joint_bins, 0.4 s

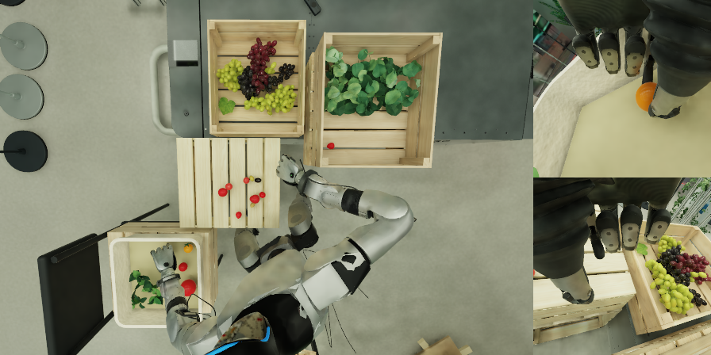R joints -8 -75 51 -23 -56 15 5, 171 -210 274, -18 -4 -98, 84 52 -18, 45, tips -18 63 142, -17 126 146, -20 81 88, -31 82 80, -48 89 77. L joints -8 51 -37 56 72 7 42, 159 385 180, 4 36 -93, 95 -31 -8, 25, tips 7 74 140, 5 114 141, 11 84 89, 24 88 82, 39 94 78. Camera 252 -172 987, -8 6 -99, -56 -83 0

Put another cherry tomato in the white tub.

128 128 128 128 128 128 128 149 128 128 128 128 128 128 128 128 128 128 128 128 128 128 128 125 127 127 133 128 125 130 144 126 120 130 126 136 130 128 128 128 128 128 128 128 128 128
